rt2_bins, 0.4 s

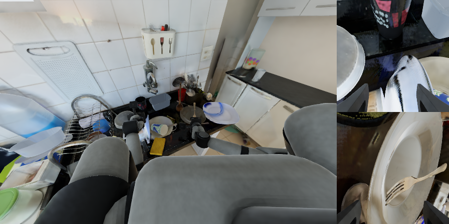R 500 -110 42, 82 -4 -57, 57 -3 82, 59. L 503 276 127, 81 12 -57, 15 -99 1, 45. Base. Camera 62 59 609, 70 2 -72, -1 -100 -4

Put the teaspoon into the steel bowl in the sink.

0 133 127 127 129 128 128 84 128 128 128 128 128 128 125 128 128 128
